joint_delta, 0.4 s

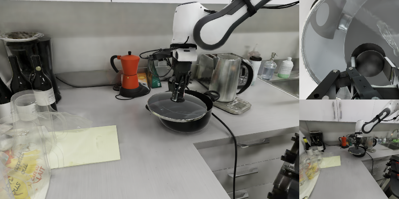R joints -37 38 42 -110 -33 134 -156, 620 22 155, 0 1 -100, -2 -100 -1, 46. Camera 256 654 515, 56 -69 -46, -77 -64 2

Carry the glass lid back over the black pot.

R495497508497489490517524
